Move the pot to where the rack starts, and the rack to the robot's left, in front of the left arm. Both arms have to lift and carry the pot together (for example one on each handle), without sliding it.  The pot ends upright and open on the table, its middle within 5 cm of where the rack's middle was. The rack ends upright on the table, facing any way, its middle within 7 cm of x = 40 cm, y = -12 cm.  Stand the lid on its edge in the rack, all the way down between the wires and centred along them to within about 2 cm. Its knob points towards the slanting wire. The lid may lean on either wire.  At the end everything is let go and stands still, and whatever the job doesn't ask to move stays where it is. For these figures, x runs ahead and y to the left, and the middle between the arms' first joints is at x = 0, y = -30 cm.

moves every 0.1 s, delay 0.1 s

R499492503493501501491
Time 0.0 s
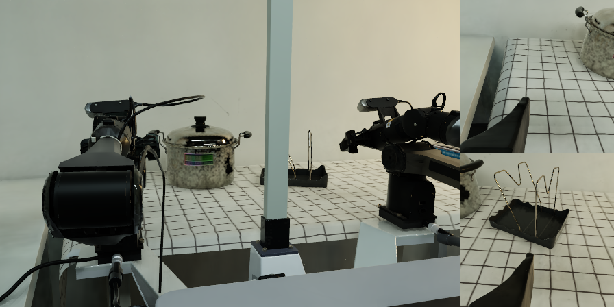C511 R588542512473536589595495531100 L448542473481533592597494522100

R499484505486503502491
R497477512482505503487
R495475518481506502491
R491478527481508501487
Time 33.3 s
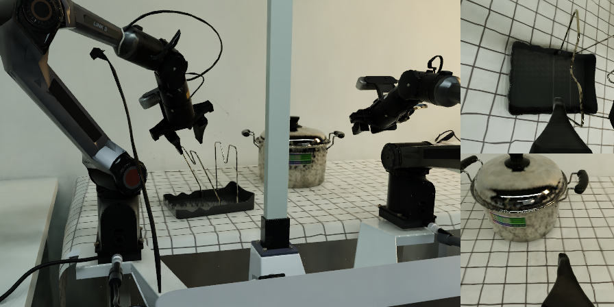C511 R589533513479551584597499524043 L484540484512579560583459538044

L508526522
L507523520
L505515514
L503507508
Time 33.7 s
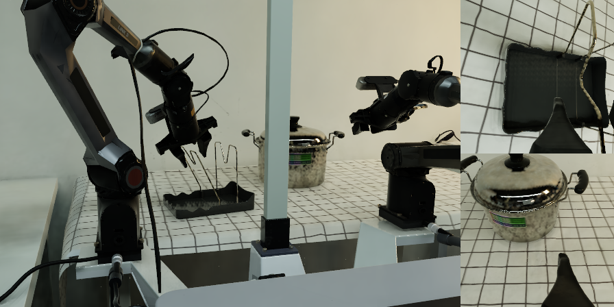C511 R589533513479551584597499524043 L485548490512580559583460537044

L502502504
L501502502500501499460
L501502502500501499460
L501502502500500499472
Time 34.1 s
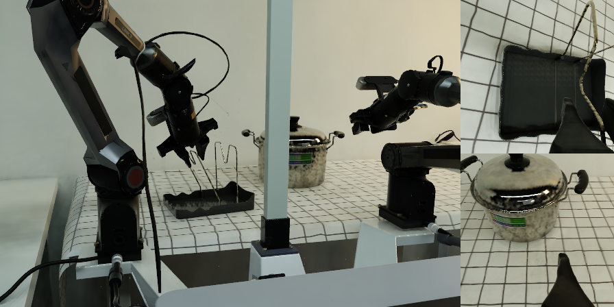C511 R589533513479551584597499524043 L485549491513579560583459537018

L502501501499500499492
hold
hold
hold
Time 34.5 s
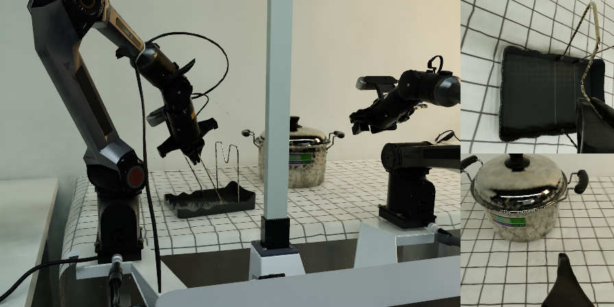C511 R589533513479551584597499524043 L486549491514579560583457537003

L500496500
L500492500
L499480500
L498469499
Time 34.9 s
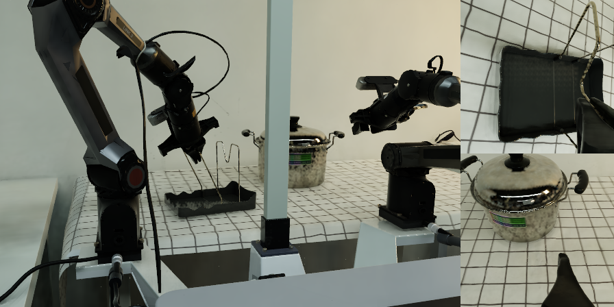C511 R589533513479551584597499524043 L486548492514579559583458536003

L498472500
L500480501
L502486503504500498498
L502488503504500498498
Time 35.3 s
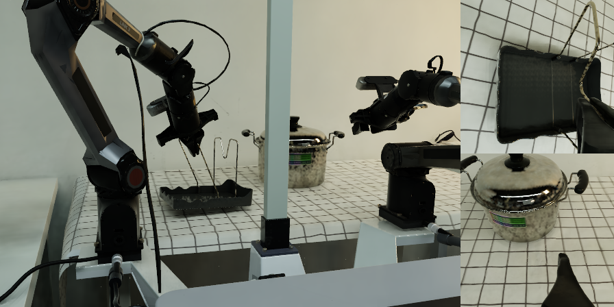C511 R589533513479551584597499524043 L485544490512582557584461538002

L502488503504499497498
L502488503504500497498
L502490503503500498498
L501493503
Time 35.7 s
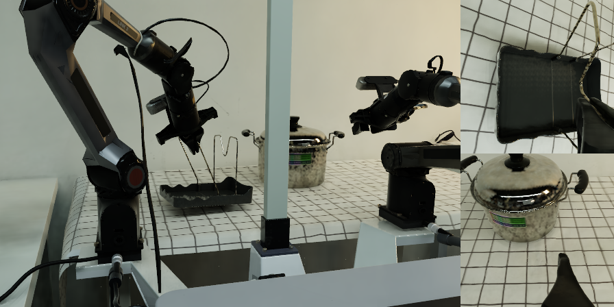C511 R589533513479551584597499524043 L485542491513580558583460538002

L501496502
hold
hold
hold
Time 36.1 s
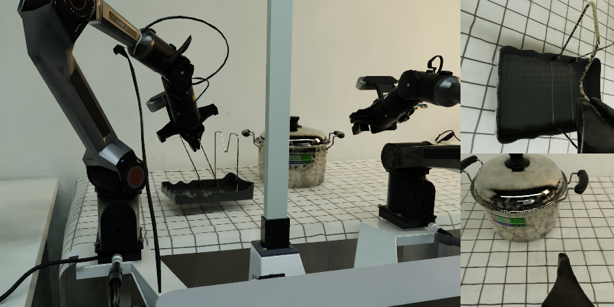C511 R589533513479551584597499524043 L486541491513580559583459537002

hold
L490493509501500500498
L480487519502500499498
L474489527
L475493531
L485497522
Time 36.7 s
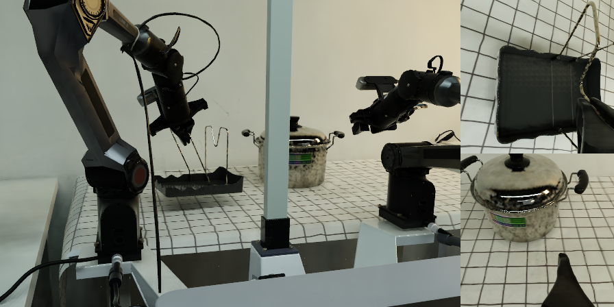C511 R589533513479551584597499524043 L478538497513579560583458538002

L484500523
L480501527500501500498
L482501525
L481500527501502500498
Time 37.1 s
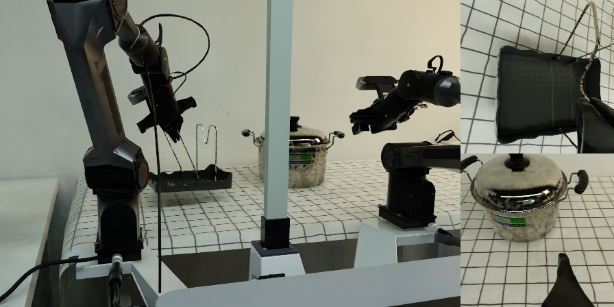C511 R589533513479551584597499524043 L472538504514580559583459537002

L477500530501502499498
L478500528501503499498
L477501528500505499498
L476502529499507498498
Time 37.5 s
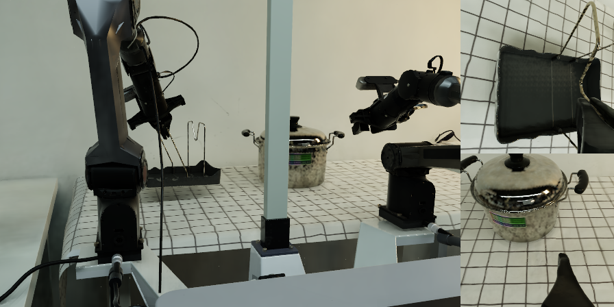C511 R589533513479551584597499524043 L464537513515579559584458534002

L475503530499507498498
L476508527500508498498
L480513523501508498498
L483515518501508498498
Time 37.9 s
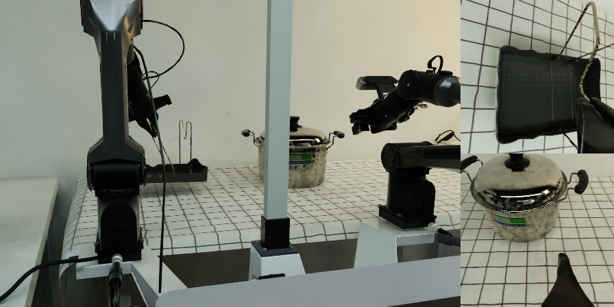C511 R589533513479551584597499524043 L455538523520579558587458527002

L490512513500506497498
L496513507500503497498
L501514503500501497498
L502515501
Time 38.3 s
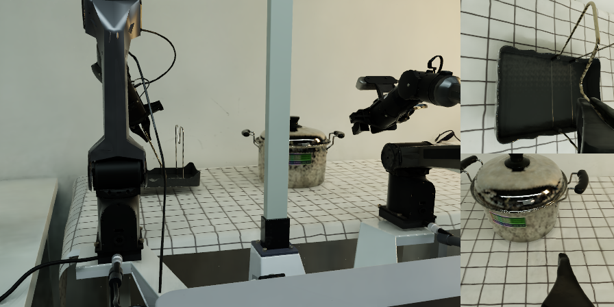C511 R589533513479551584597499524043 L451542527524578557588457521002

L501516499
L501515499
L501512499
L500511499
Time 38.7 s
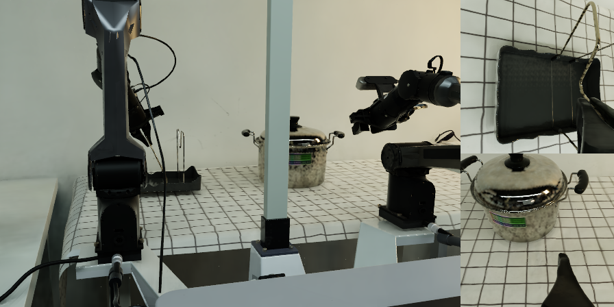C511 R589533513479551584597499524043 L451545527525578558588457520002

L501512499
L501514499
L501512498
L501509498
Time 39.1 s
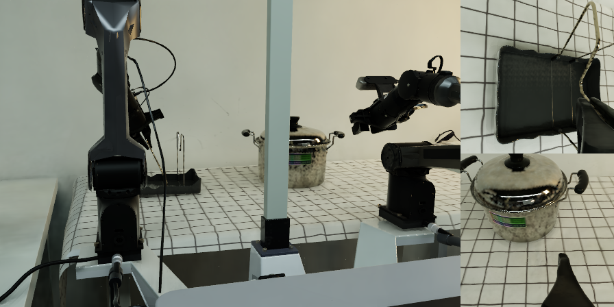C511 R589533513479551584597499524043 L451547528525578558588457520002

L501507498
L501506499
L501506498
L501505498
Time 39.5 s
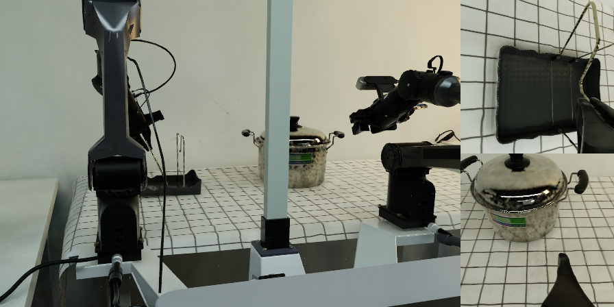C511 R589533513479551584597499524043 L452548528525578558588456520002

L500504499
L500503499
L500503499
L500502499
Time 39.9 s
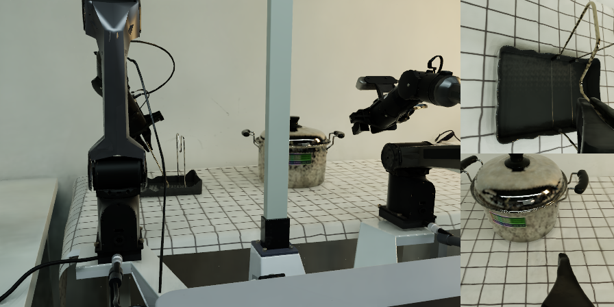C511 R589533513479551584597499524043 L452549528526577558587455521002

L500502499
L500502499
L500502499
L500502499
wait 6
L500501499499500500540
L500501499499500500540
L500499500500500500532
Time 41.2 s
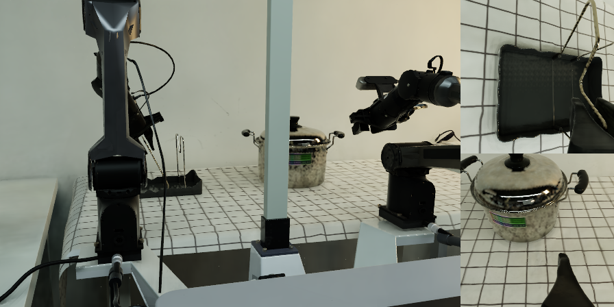C511 R589533513479551584597499524043 L452550527526578557587455522024

L501496501501500500512
L501496501
L501497501
L501497501
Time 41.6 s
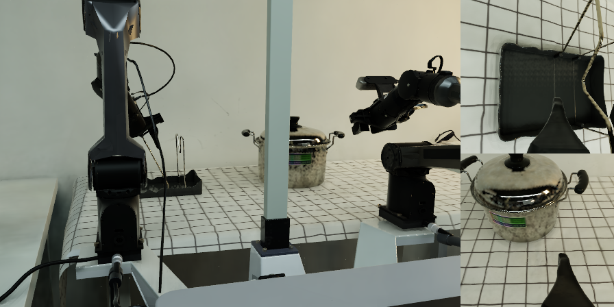C511 R589533513479551584597499524043 L451550527526578557587456522046

L501497501
L496481491
L491465480
L494459486501502504500
L499461497501505509500
L508474516503506512509
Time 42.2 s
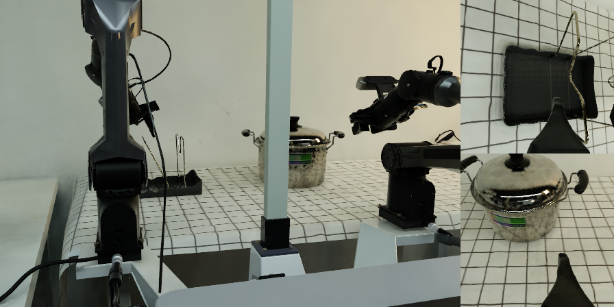C511 R589533513479551584597499524043 L449540523524578558588458520046

L517485528505507512509
L522492535506508512505
L515497529505505509500
L517497528506505508500
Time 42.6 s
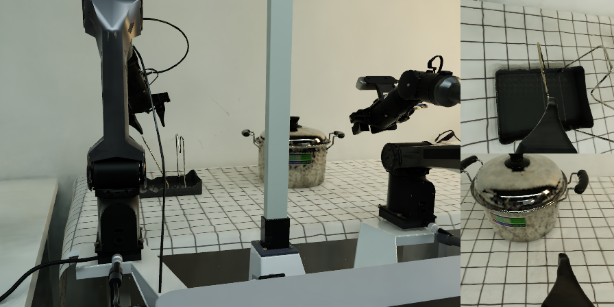C511 R589533513479551584597499524043 L454535531519578560594469511055

L522495530507506508500
L528493534509507508500
L522494528508505507500
L524494526508505506507
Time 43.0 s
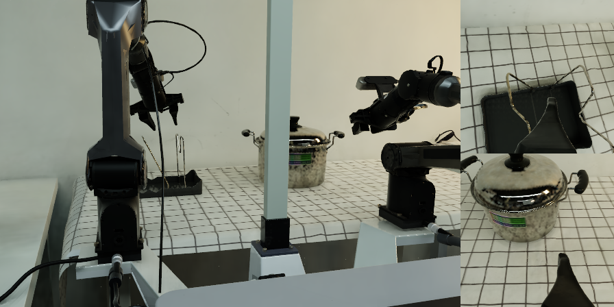C511 R589533513479551584597499524043 L462534540517575564597476502055

L528493526509505505507
L534492528510507505500
L526493523508505504500
L528493521509505504500
